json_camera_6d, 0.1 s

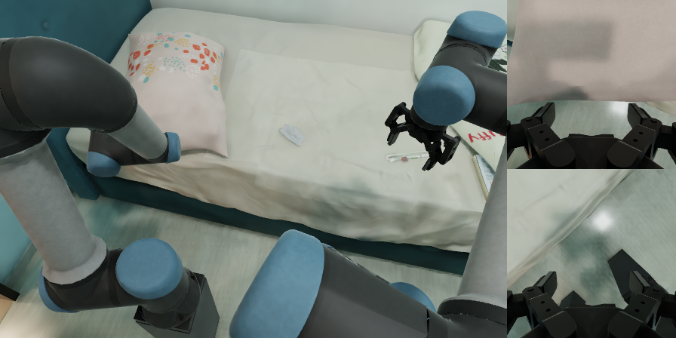R 343 -34 718, 1 62 78, 60 63 -50, 85. L -384 -30 1071, -2 42 91, 99 -13 9, 85. Camera 864, 0 -60 -80
{"right": {"position": [0.343, -0.034, 0.718], "rotation": [0.803, -0.469, 0.367, 0.595, 0.627, -0.502], "gripper": 0.085}, "left": {"position": [-0.384, -0.030, 1.071], "rotation": [-0.156, -0.899, 0.410, 0.988, -0.132, 0.086], "gripper": 0.085}}

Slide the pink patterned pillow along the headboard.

{"right": {"position": [0.343, -0.034, 0.718], "rotation": [0.803, -0.469, 0.367, 0.595, 0.627, -0.502], "gripper": 0.085}, "left": {"position": [-0.401, -0.039, 1.078], "rotation": [-0.120, -0.899, 0.421, 0.993, -0.099, 0.070], "gripper": 0.085}}
